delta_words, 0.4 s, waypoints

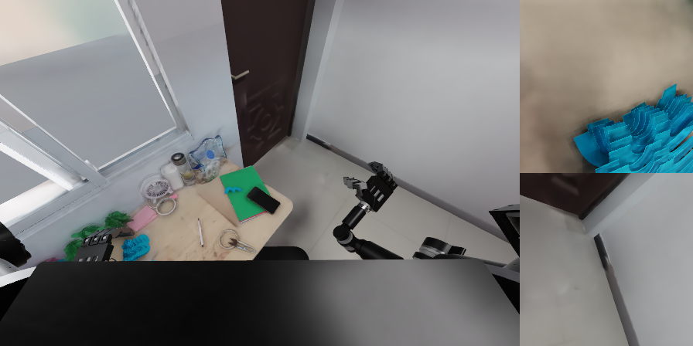R 467 723 492, -19 75 64, -98 -6 -21, 114, tips -112 -40 144, -162 -174 130, -136 -195 131, -109 -214 123. L -564 802 154, 12 99 -1, -73 9 68, 114, tips -112 44 143, -159 172 129, -134 194 128, -108 213 121. Base. Camera 819, -1 81 59, 100 1 0

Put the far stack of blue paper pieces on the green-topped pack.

R right 0t500500500m500500500r500500500 L right 5 down 2 near 3 tipaway 0 close 26t503504499i515483505m519477502r518477505 B500500500
